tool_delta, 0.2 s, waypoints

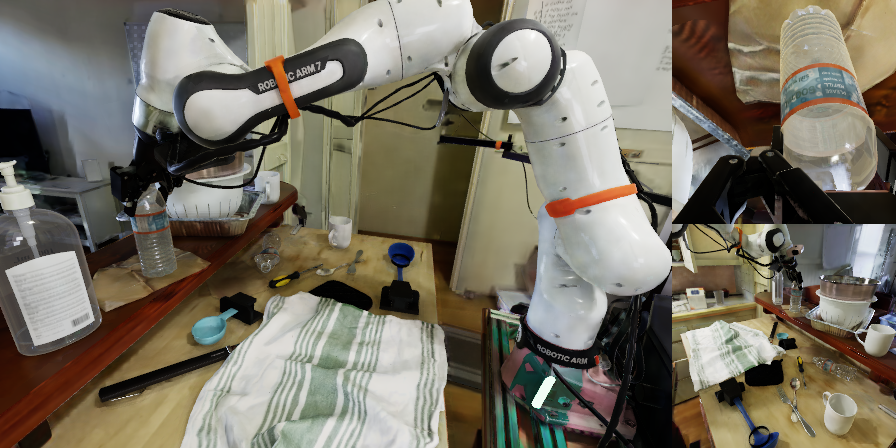R -356 216 587, -41 90 17, -41 -1 -91, 62. Camera 519, 1 38 93, 100 -4 0

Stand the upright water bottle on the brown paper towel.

R491500504503496503460
